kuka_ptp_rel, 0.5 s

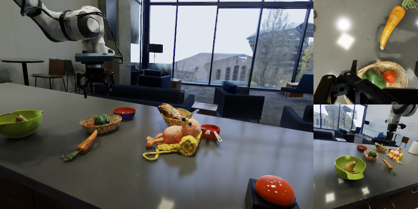R joints 6 -3 4 -121 -4 115 -26, 510 75 201, -5 -9 -100, -61 79 -4, 88. Camera -100 -502 400, 87 43 -26, 45 -89 4

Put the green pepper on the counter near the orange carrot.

PTP_REL {A1 -0.35, A2 13.60, A3 2.15, A4 8.29, A5 0.34, A6 7.21, A7 -16.22}
